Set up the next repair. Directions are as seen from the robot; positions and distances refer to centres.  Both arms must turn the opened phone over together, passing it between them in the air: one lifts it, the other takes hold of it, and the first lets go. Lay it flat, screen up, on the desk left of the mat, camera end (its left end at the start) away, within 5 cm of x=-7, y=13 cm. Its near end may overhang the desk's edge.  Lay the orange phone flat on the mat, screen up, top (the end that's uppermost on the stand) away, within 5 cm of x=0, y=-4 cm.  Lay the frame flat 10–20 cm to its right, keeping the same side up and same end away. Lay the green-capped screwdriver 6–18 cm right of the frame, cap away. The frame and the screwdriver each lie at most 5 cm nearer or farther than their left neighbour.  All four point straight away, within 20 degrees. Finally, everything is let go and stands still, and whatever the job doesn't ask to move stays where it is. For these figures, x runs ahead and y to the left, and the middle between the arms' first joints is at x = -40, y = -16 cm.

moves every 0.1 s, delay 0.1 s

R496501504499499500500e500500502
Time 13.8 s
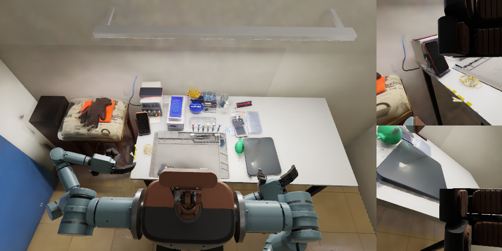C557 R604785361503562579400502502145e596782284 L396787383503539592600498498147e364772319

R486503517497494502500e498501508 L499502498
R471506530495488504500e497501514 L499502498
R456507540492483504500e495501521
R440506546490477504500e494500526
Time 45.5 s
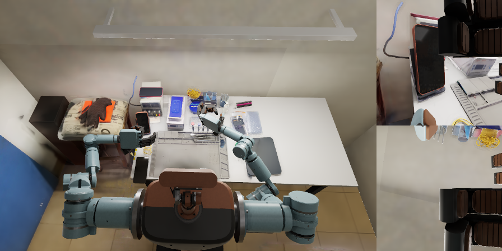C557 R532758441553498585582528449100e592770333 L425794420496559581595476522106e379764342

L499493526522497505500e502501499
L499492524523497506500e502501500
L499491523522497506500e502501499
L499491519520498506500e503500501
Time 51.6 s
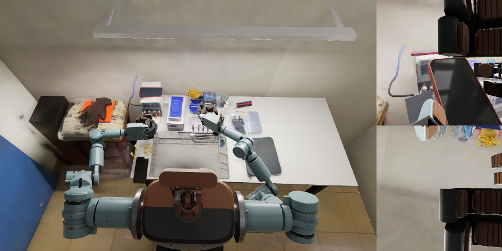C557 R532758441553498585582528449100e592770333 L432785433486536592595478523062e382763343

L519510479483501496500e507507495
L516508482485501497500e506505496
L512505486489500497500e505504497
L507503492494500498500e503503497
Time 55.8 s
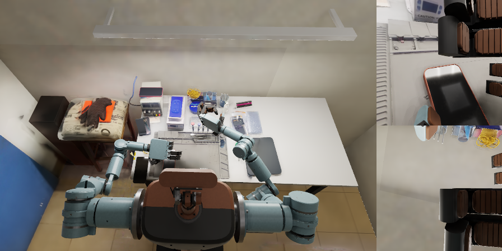C557 R532758441553498585582528449100e592770333 L465807396499590544597490522086e396771336

hold
hold
hold
L491499499499500500500e495500500
L467495495496500499500e481499499
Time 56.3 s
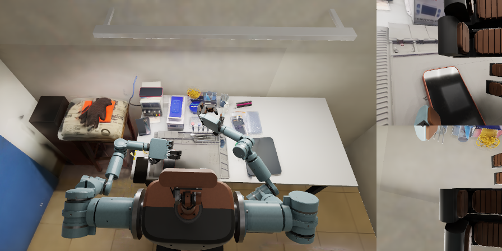C557 R532758441553498585582528449100e592770333 L464805396499590544597490522087e394771336

L439489489493500499500e464497496
L418481481492501500500e451493493
L409474474492502502500e445488490
L410470468494504504500e446483489
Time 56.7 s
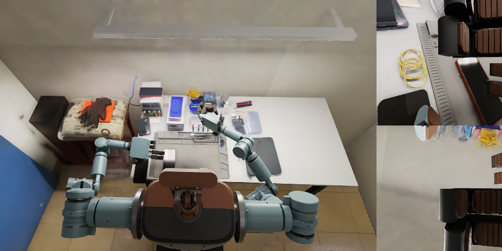C557 R532758441553498585582528449100e592770333 L441800391501594535597491522087e382770335

L420468467496505505500e452481489
L438473471497504505500e463482491
L464484481498503504500e479488494
L486494494e492495498
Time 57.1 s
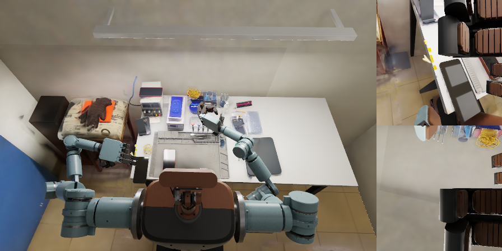C557 R532758441553498585582528449100e592770333 L406786377496596527599499516087e361762330

L497499499
hold
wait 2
R504501502499501501500e500501499
R515502509497505504500e499500500
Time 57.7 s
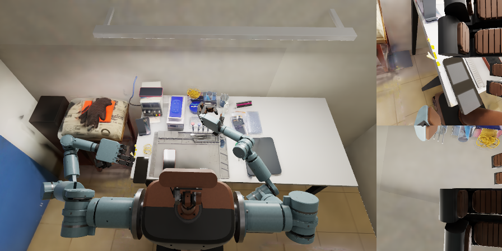C557 R533758441554499584581528449100e592770333 L404786376496596526599500515087e360761330

R530504517493509508500e499499502
R542508522489513512500e499498504
R552511525486516517500e498497505
R558516524484518521500e497497506
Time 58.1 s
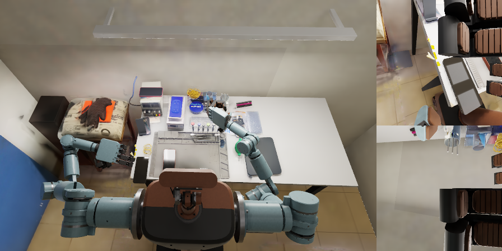C557 R548762448565520573567531432100e591769334 L404786376496596526599500515087e360761330

R559522521482519524500e496497506
R556529516481519527500e495496507
R548534510480519530500e494496507
R540538505480518533500e494496507
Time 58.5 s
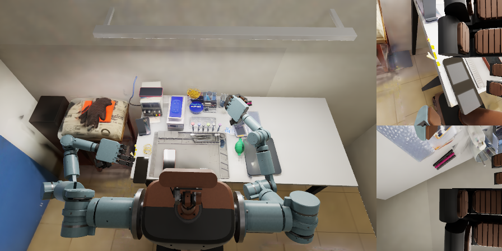C557 R573774456565564541531527409100e589768337 L404786376496596526599500515087e360761330

R528539501480517534500e493496507
R515538497481515533500e491495507
R504535494482513533500e491496505
R494532493483512532500e491496505
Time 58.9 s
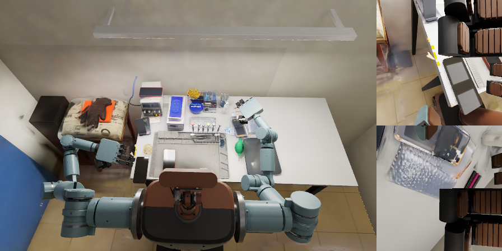C557 R583791455527596504497505400100e586766340 L404786376496596526599500515087e360761330

R488526493486510528500e491496504
R485520494488508525500e492496504
R484515495490506521500e494496504
R486509496493503514500e496497503
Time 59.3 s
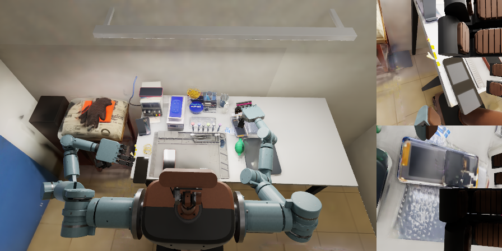C557 R577801452483597482485480403100e583764342 L404786376496596526599500515087e360761330

R492505498496502508500e498498502
R498502500499501503500e499499501
hold
hold
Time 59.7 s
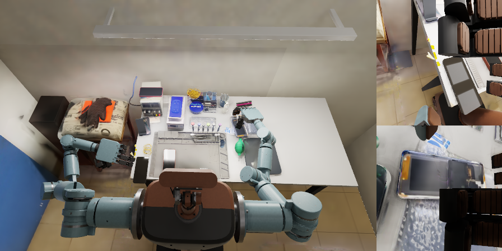C557 R574803451473594478485474405100e582764342 L404786376496596526599500515087e360761330

hold
hold
R495501496500499500511
R491501492500499500512
R492501493500500500506
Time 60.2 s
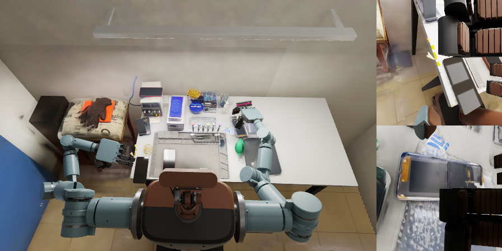C557 R573803451472594479485474405106e581764342 L404786376496596526599500515087e360761330

R491502493
R490502491500499500500
R491502492e500507491
R492502493e501507491
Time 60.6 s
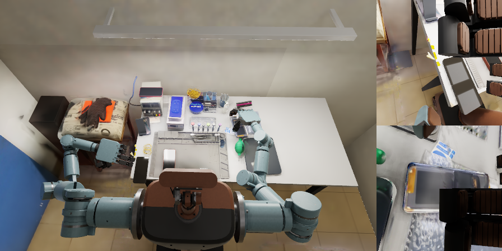C557 R568804447472594478486474405111e577766338 L404786376496596526599500515087e360761330

R492504491500499499500
R491503492
R491502492
R490502491500499500500
